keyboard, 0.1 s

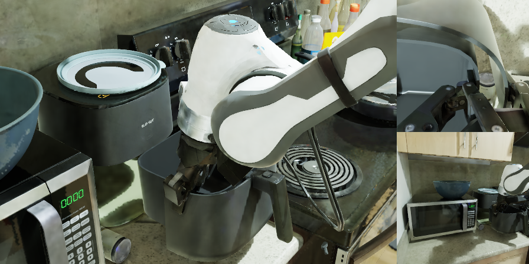R -23 513 682, -20 97 16, -56 3 -83, 36. Camera 648, 0 48 88, 100 0 0

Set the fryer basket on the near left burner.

> x35
